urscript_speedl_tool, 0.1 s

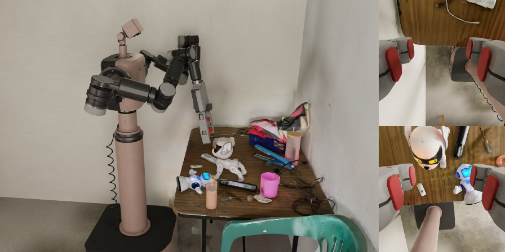R 96 642 1607, 21 98 -1, -23 4 -97, 106. L 45 657 2205, 0 100 -2, -7 -2 -100, 104. Camera 875, 0 34 94, 100 0 0

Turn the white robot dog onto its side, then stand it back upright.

speedl(in_tool([0.022, -0.039, -0.008, -0.01, 0.13, 0.08]), a=5) # right
rq_move(0) # right
speedl(in_tool([0.000, 0.000, 0.000, 0.00, 0.00, 0.00]), a=5) # left
rq_move(0) # left
